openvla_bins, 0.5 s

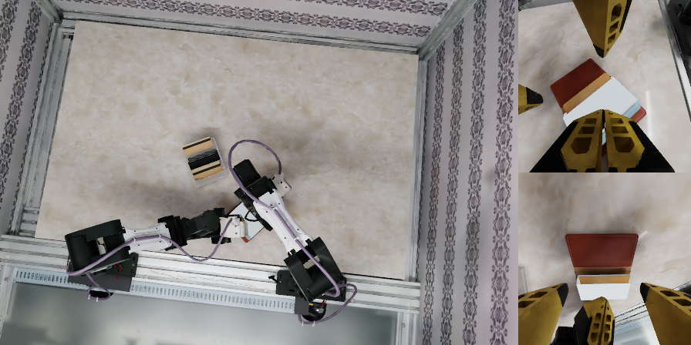R 0 102 1399, -2 23 97, 68 71 -15, 92. L -51 148 1417, 78 -3 63, 7 100 -4, 0. Camera 1451, 0 -18 -98

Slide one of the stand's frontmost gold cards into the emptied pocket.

128 127 127 130 128 128 255 106 133 109 128 129 128 0
